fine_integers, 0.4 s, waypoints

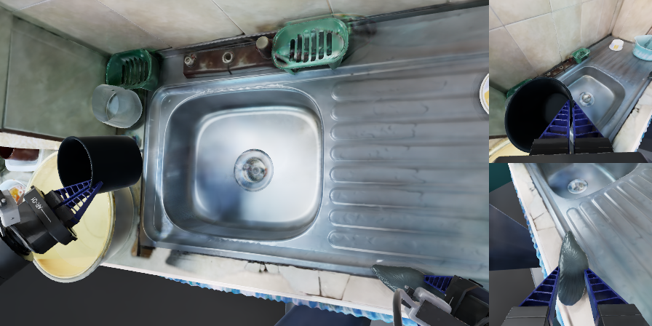R 147 -221 21, 19 62 -76, 90 -42 -13, 44. L 307 317 232, 68 -54 -50, -64 -76 -5, 7. Camera 306 -202 696, 8 42 -90, 4 -91 -42
14668,-22123,2060,-22104,-13267,-7002,4354,30697,31722,23197,23280,-8887,13691,726

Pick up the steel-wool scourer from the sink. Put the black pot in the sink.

18266,-21829,5722,-21975,-13042,-7720,0,32775,21168,14109,21520,-10855,12851,0
